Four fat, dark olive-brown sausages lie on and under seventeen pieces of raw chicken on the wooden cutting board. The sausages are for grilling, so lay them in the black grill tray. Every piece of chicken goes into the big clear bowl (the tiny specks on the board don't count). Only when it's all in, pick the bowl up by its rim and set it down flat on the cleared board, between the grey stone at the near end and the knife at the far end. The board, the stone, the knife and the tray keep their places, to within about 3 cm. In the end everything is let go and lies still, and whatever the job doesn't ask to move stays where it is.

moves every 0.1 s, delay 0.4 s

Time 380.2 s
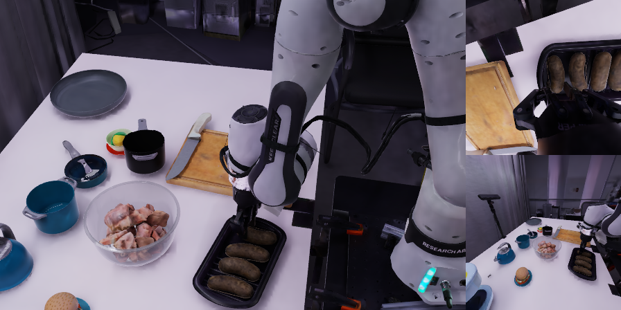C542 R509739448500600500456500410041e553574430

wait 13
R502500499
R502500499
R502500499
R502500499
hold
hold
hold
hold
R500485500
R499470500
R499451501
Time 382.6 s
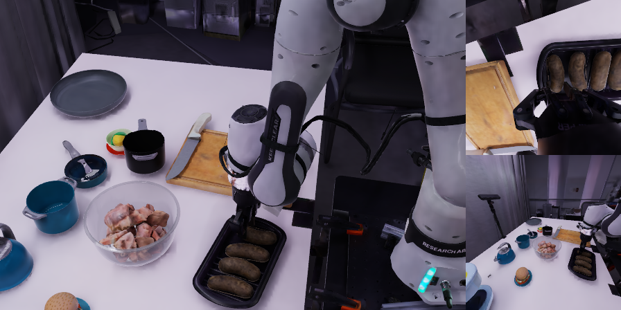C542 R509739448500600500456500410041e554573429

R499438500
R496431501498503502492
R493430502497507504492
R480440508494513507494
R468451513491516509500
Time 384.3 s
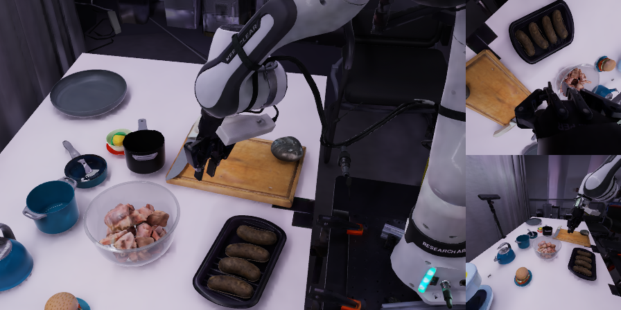C542 R483702458478596484426473439033e572562423

R480508511497503503500
R481508510497502503500
R482509510497502503500
R482509511498502503500
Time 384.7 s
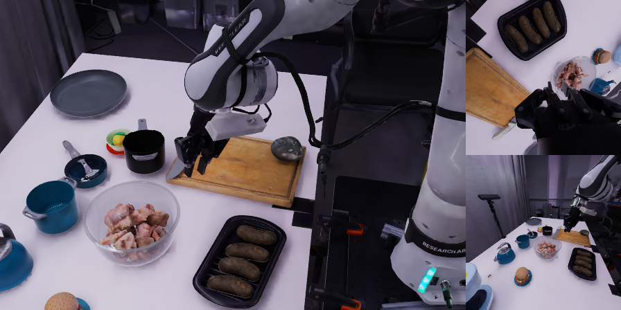C542 R478701459474595482423469445033e569563425

R484509510498502502500
R487509509
R490510507
R491510507
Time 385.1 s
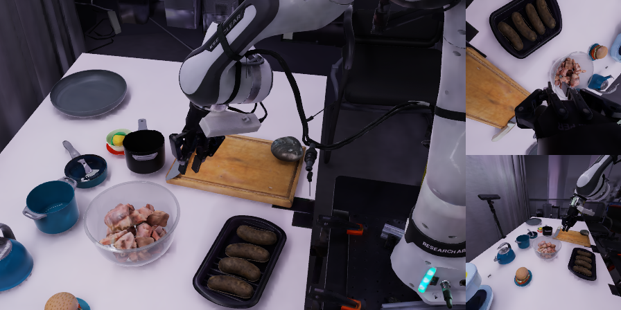C542 R474701460472594481422466448033e568564426

R492510506
R493509506
R495507505
R497504503
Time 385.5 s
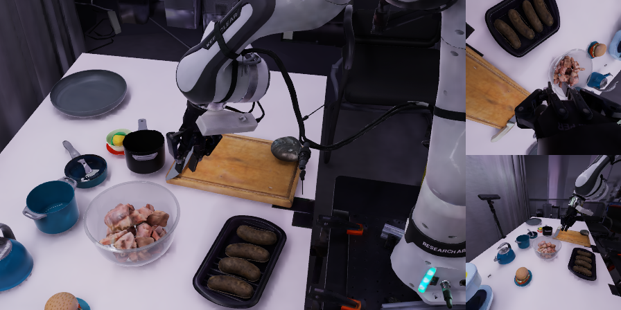C542 R473701461471594481421465449033e567565427

R498501501
R500498500
R501497500
R502497500
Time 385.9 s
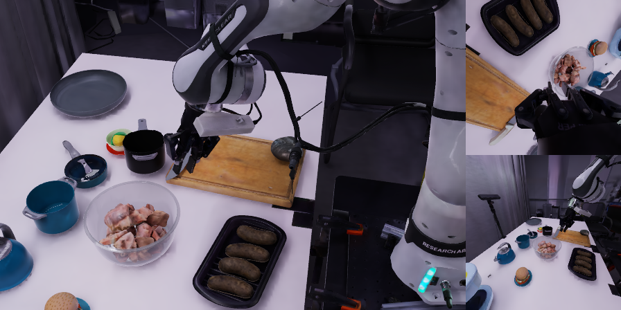C542 R471703463471593480421464450033e565566429

R502498500
R502498500
R502498500
R502498500
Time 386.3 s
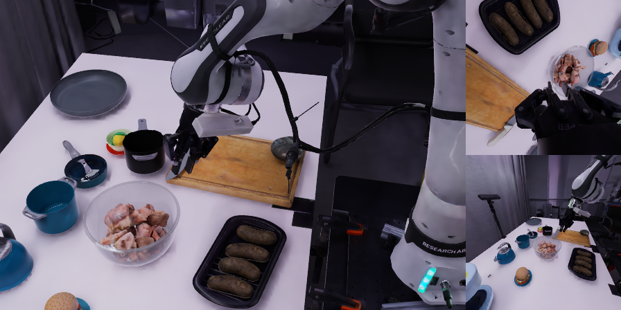C542 R471703463470593480422464449033e564566429

R502498500
R502498500
R502499499
R503500499
R503500499
R502500499
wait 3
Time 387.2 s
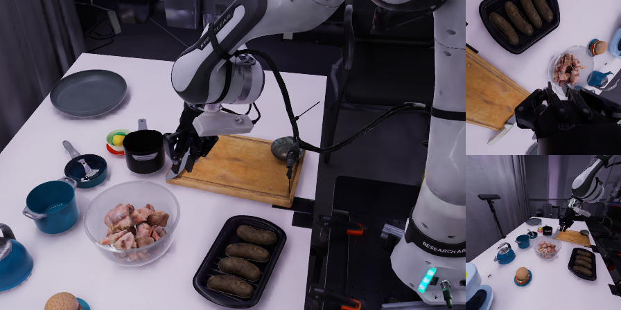C542 R471703463470593480422464449033e564566429

hold
R495514497
R490528494
R486541491
R484548491
R484543495
R482538498
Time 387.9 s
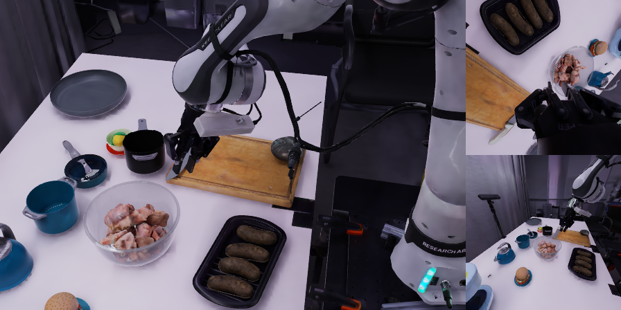C542 R471704462470593480422464449033e563567429

R481531500
R482527500
R483524500
R486519501
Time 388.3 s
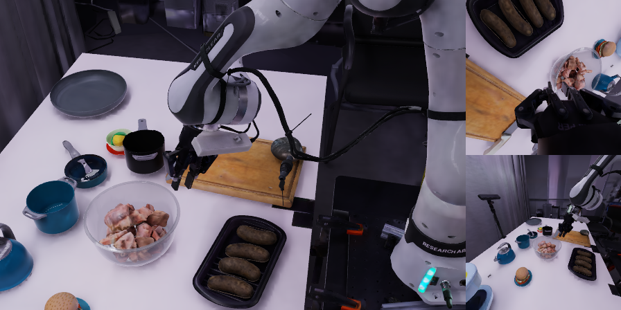C542 R470715458471594481421465449033e558571431

R487517501
R487516501
R487516501
R487517501
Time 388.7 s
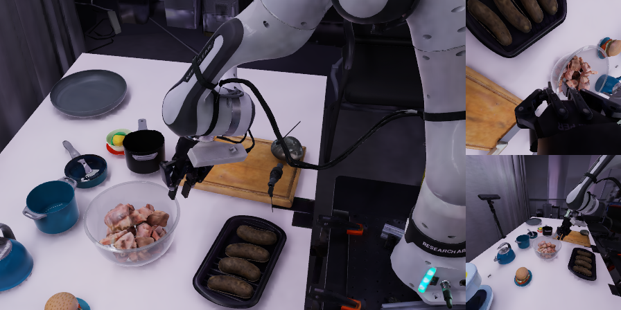C542 R468720458471594481421465449033e554574433

R488517501
R489516501
R489514501
R490511502
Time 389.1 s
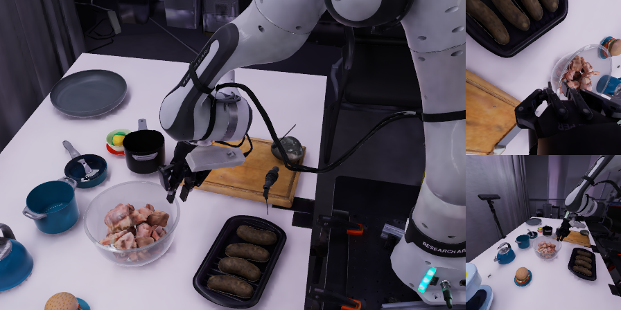C542 R467722457471594481421465449033e552576434

R491509502
R491508503
R491507502500499501468
R491507502500499501468
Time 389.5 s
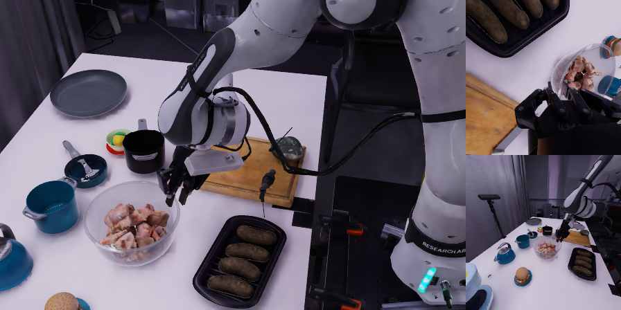C542 R466724457471594481421465449033e551577435

R493507502500499501471
R495506502500500501481
R498505502500500500491
R499504501500500500491
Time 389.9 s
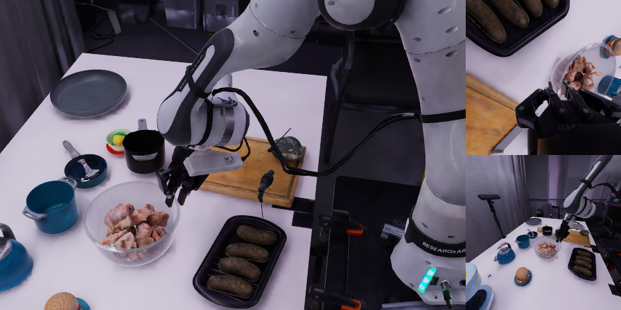C542 R465725457471594480422465449019e550578435

R499504501500500500491
R499504501
R499504501
R499504501
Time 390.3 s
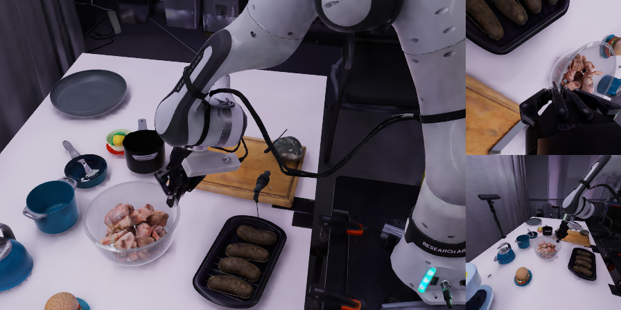C542 R464725457470593480422464448010e550579436

R499504501
R500504501
R500504501
R500504501
R500504501
R500504501
R500504501
R500504501
R500504501
R500497501
R500490501
R500478501
R500466501
R502449502
R505434503
R518428515
R532428527
R541442534
R546457536498502498491
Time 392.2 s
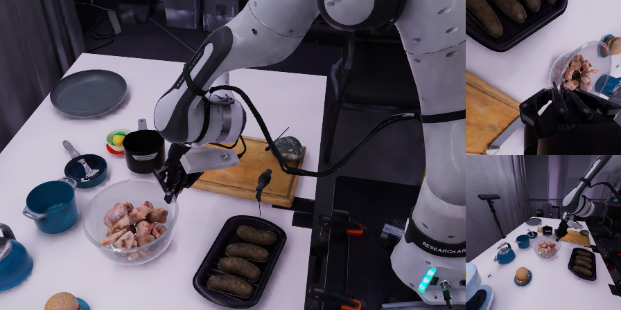C542 R462720458469593481423464447010e552576434

R546469534
R535477520
R532480519
R531480520
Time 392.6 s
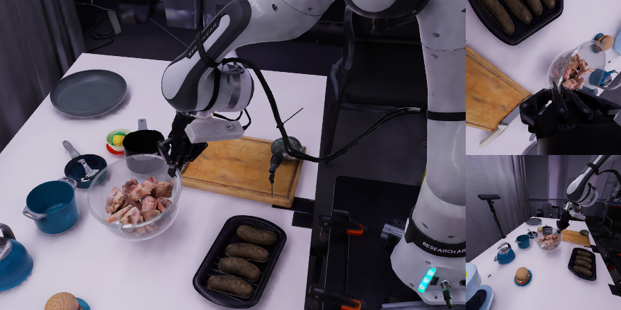C542 R468706469469593482422464448010e559570432

R534479526
R529478520
R530478522
R530477523
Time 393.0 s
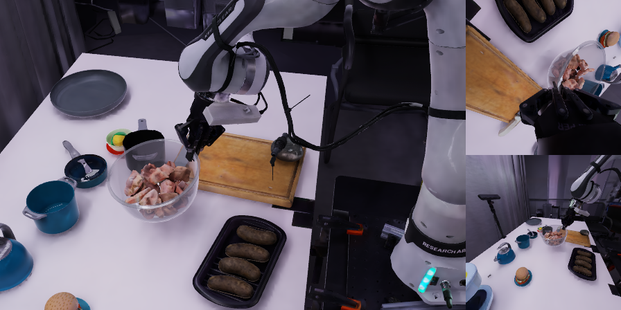C542 R477706478470594482421465449010e564568434

R532477527
R526477520
R526476523
R526477525
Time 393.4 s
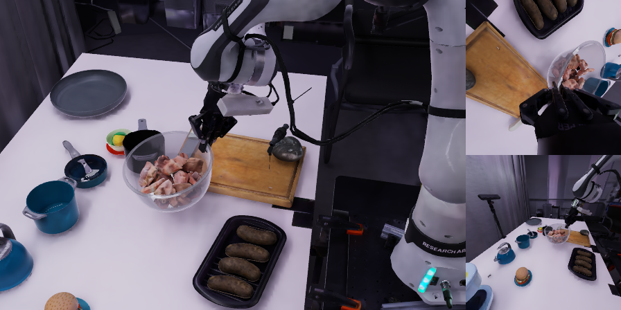C542 R484707487470594482421465449010e565568437

R529477529
R523478522
R525479524
R525481526
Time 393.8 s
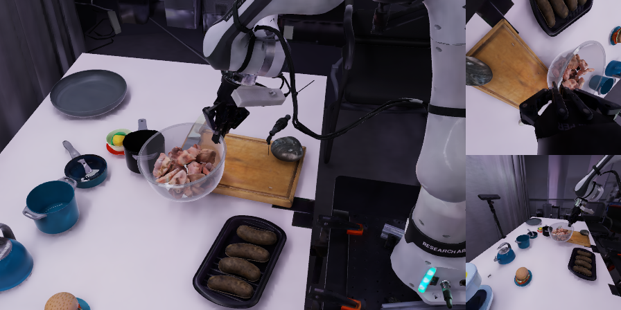C542 R492706496471594482421466449010e567568439

R528482530
R522483524
R523485526
R524487528
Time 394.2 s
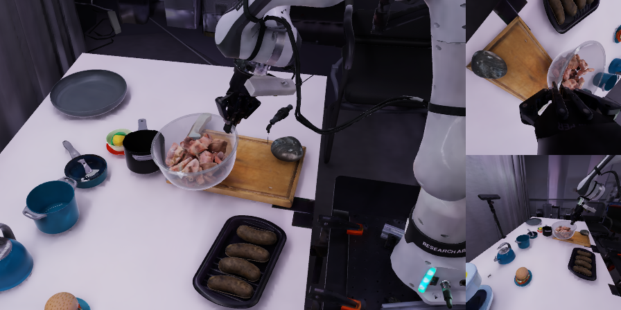C542 R499705504470594482421466449010e570568441

R527489532
R522488525
R521497524
R520505522
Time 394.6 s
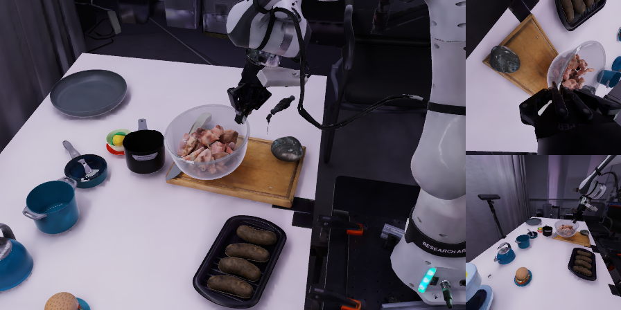C542 R506705513470594483421465449010e571569444

R520511523497499500491
R515506517497499501491
R509509511497499501491
R502508505497500502491
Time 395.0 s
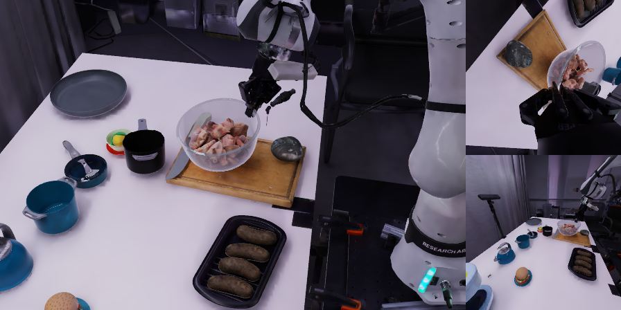C542 R513707522470594483421466448010e571572449

R498508501497500502491
R497507499
R497509497
R497510496
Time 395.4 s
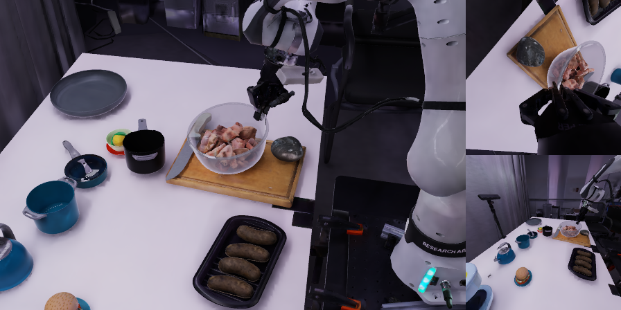C542 R518714527471594482422466448010e570576454

R497511495
R497511495
R497507495
R497507495
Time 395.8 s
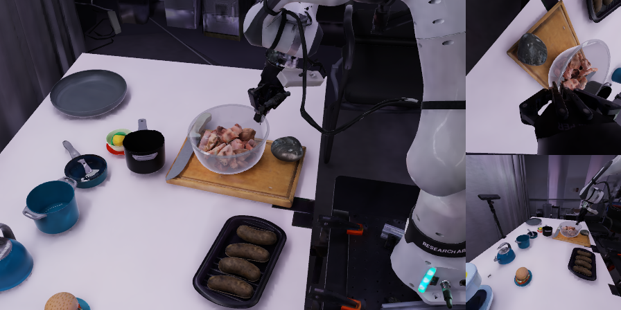C542 R518717528470594482422465448010e569578456

R497507496
R497506496
R497507496
R497508496
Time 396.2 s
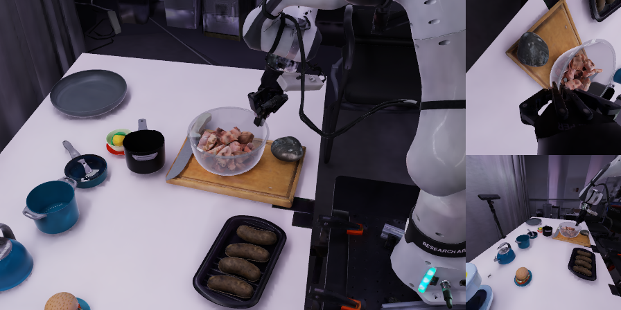C542 R518720527470594481422465448010e568579457

R497508496
R497508496
R497508496
R497508496
R497508496
R497508496
R497508496
R497508496
R498507496499500500521
R498506497500500500521
R500499498500500500520
R505490501500500500511
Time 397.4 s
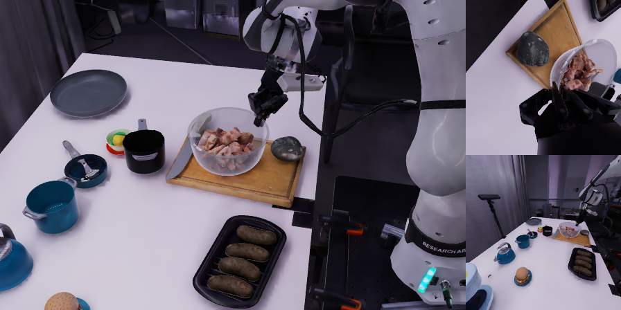C542 R518720527470593481422465448010e568580458

R510473505
R515459507
R518440505
R519427501
